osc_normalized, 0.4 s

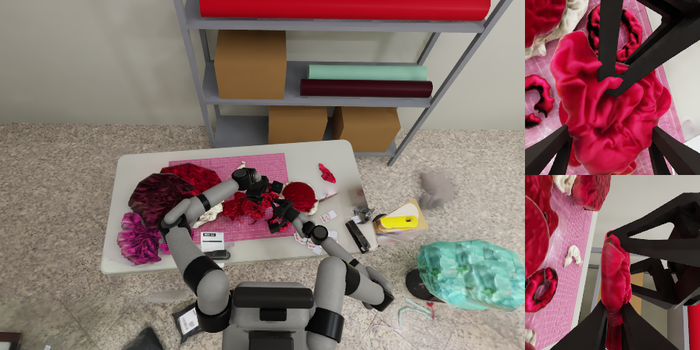R 439 -10 165, 64 75 -18, 11 14 98, 10. L 455 36 162, -18 -22 -96, -96 26 12, 60. Camera -91 24 1344, 49 1 -87, 2 -100 0

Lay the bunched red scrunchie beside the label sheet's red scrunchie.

[0.000, 0.000, -0.001, -0.001, 0.000, 0.000, 0.93, 0.001, 0.002, 0.000, 0.000, 0.000, 0.000, -1.00]
